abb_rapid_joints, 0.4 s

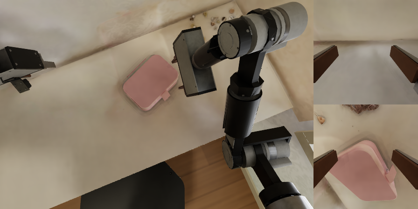R joints 140 -98 -98 -92 13 131 95, 476 -190 72, 16 19 -97, -94 -27 -20, 74. L joints 31 91 114 101 -24 -134 -57, 467 203 121, 35 -5 -94, -29 94 -16, 73. Camera 281 -143 620, 18 3 -98, 2 -100 -3
T_ROB_R: MoveAbsJ [140.1,-98.3,-98.1,-92.2,13.0,130.7,94.5], vmax, fine, tool0;
T_ROB_R: g_MoveTo 73.7;
T_ROB_L: MoveAbsJ [30.5,91.0,114.4,101.5,-24.1,-134.5,-56.8], vmax, fine, tool0;
T_ROB_L: g_MoveTo 73.5;

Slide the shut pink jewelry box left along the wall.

T_ROB_R: MoveAbsJ [141.2,-102.5,-92.8,-82.6,3.2,132.6,104.9], vmax, fine, tool0;
T_ROB_R: g_MoveTo 73.9;
T_ROB_L: g_MoveTo 73.9;
